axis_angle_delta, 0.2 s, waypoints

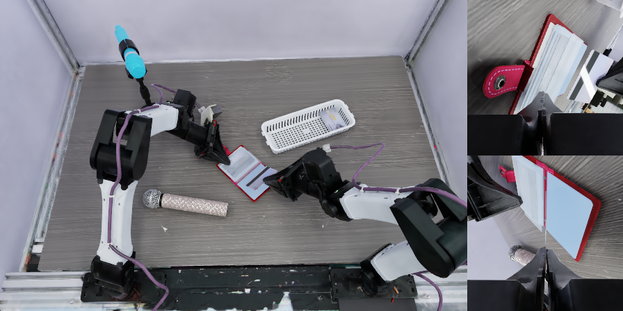R 264 -66 58, 59 54 -60, -44 -41 -80, 0. L 349 52 21, -12 -80 -58, -6 -58 81, 0. Camera -166 14 960, 49 2 -87, -1 -100 -2

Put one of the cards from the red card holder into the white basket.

right position: 2.0 -1.7 2.8; rotation: -0.30 0.63 -0.72 5.0; gripper: 0.0
left position: -0.1 0.0 0.8; rotation: 1.00 0.00 0.09 2.1
